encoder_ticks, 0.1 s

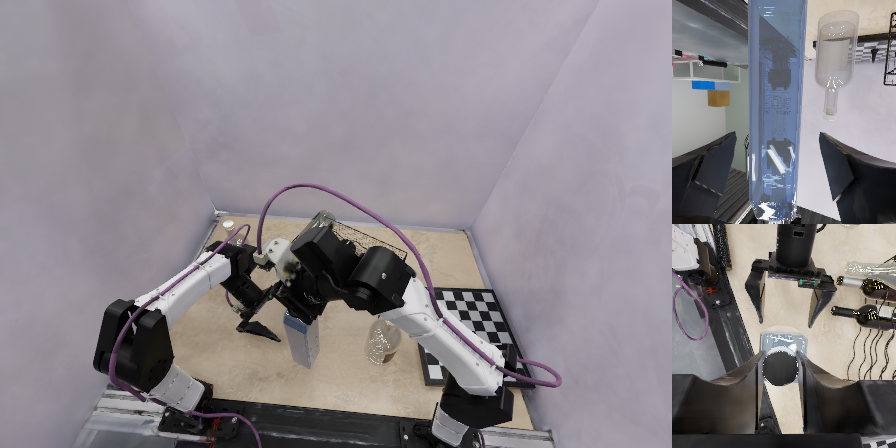R joints 64 101 129 -74 -4 -6, 165 61 358, 21 66 -72, 95 -31 0, 33. L joints -14 90 71 -84 50 -76, 186 103 216, -34 -71 -62, 92 -40 -4, 87. Camera -94 -27 873, 70 3 -72, 8 -100 3
2778,3192,3517,1205,2004,1979,33,1894,3076,2852,1097,2617,1185,87

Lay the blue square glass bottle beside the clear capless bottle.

2778,3192,3517,1205,2004,1979,0,1893,3060,2841,1115,2630,1187,88
